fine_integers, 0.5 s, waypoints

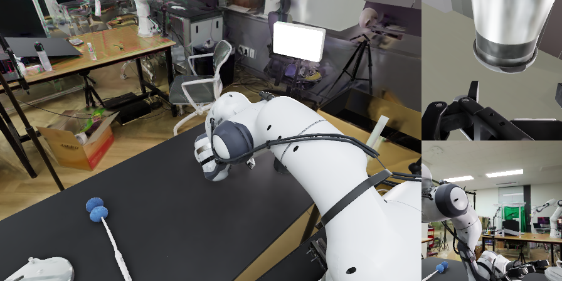R 519 -332 235, -45 -77 46, 86 -51 -1, 88. Camera -10 342 803, 64 -44 -63, -56 -83 0
51909,-33176,23525,11257,6585,-18615,8780

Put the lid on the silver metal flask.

51998,-31492,24191,11135,6249,-18910,8780
